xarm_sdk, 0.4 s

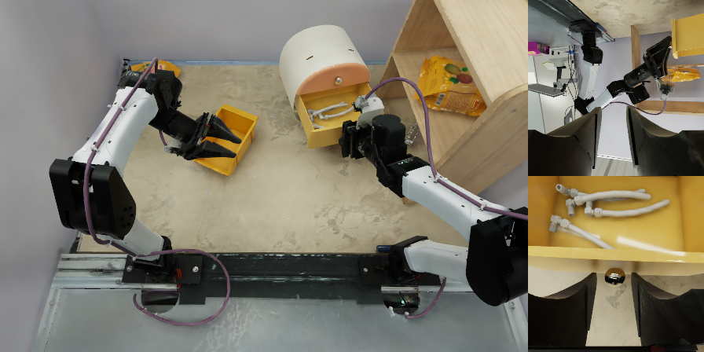R 335 -193 132, 85 25 -47, 28 -96 0, 43. L 225 116 254, -16 -76 -63, 97 -25 5, 34. Camera -168 31 879, 46 1 -89, 1 -100 -1
right.set_servo_cartesian([335.5, -192.5, 131.9, 179.5, -62.0, 16.8])
right.set_gripper_position(415)
left.set_servo_cartesian([225.0, 115.5, 253.6, 175.3, 51.0, 72.1])
left.set_gripper_position(323)

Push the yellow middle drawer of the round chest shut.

right.set_servo_cartesian([411.7, -171.9, 142.2, 180.3, -64.5, 16.0])
right.set_gripper_position(418)
left.set_servo_cartesian([224.9, 115.6, 253.5, 175.3, 50.9, 72.1])
left.set_gripper_position(326)
